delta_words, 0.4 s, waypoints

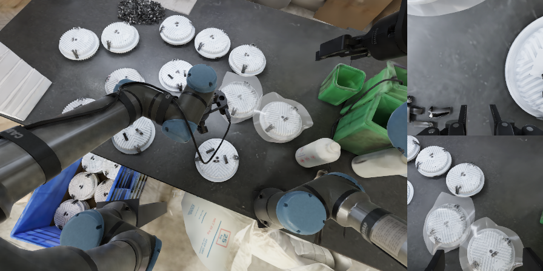R 337 336 325, -4 88 48, 100 1 7, 88. L 5 671 272, 0 100 0, 33 0 -94, 28. Camera 760, 4 95 32, 100 -4 0

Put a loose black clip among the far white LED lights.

L left 96 down 26 away 100 cw 10 open 1
